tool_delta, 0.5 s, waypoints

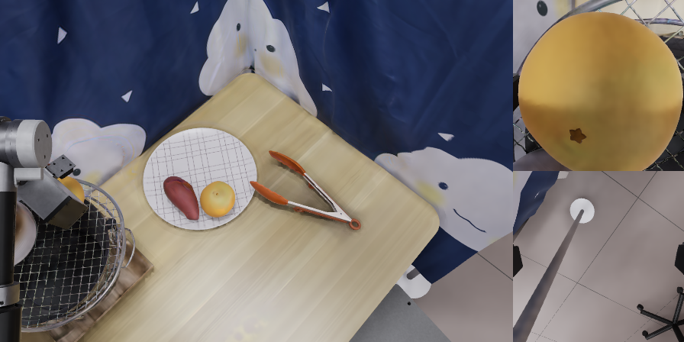R 429 611 522, 5 100 -3, 19 2 98, 82. L -332 665 294, -9 97 23, 76 22 -61, 78. Camera 868, 0 89 46, 100 0 0

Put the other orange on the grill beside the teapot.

R500500500500500500500 L500501489500500500504
